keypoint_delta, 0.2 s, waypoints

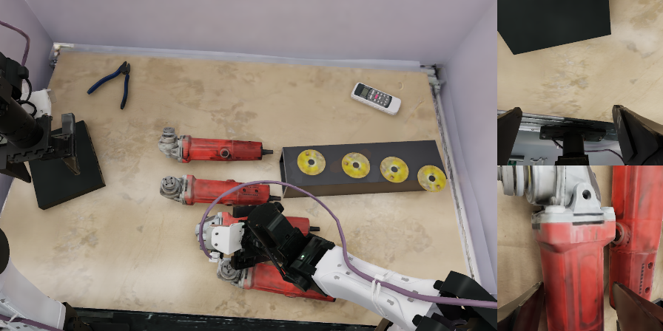R 15 776 199, -57 72 40, 3 -47 88, 67. L -396 669 288, 0 100 0, 98 0 21, 95. Camera 822, 2 91 41, 100 -2 0

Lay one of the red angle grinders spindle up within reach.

R505505498501500501502500501 L500500500501500501501500500
